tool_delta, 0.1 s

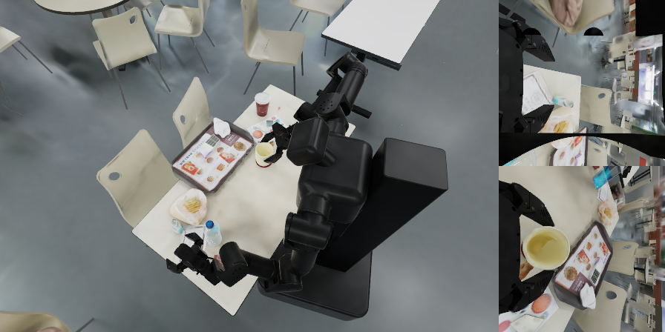R 62 1247 845, -71 70 -10, -13 1 99, 108. L -298 1198 352, -67 59 45, 54 -2 84, 108. Camera 1312, 0 85 53, 100 0 0

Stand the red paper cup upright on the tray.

R498501495500500500500
